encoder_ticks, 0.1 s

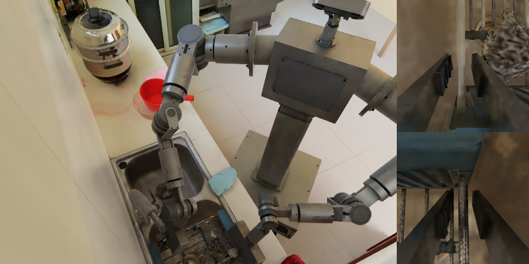R joints -16 86 -30 -29 74 64 92, 756 -278 -55, 38 -27 -88, -58 -82 0, 24. L joints 31 98 -20 -40 -37 65 -31, 672 1 -44, 34 -25 -91, -58 -82 0, 24. Torso joints 35. Base. Camera 993 29 1228, -52 -29 -80, -48 88 0
1870,3031,1708,1723,2887,2782,3095,24,2397,3159,1825,1591,1624,2790,1699,24,35,0,0,2048

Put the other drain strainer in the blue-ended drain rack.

1875,3029,1707,1711,2888,2788,3100,24,2396,3156,1825,1582,1624,2798,1700,24,35,0,0,2048
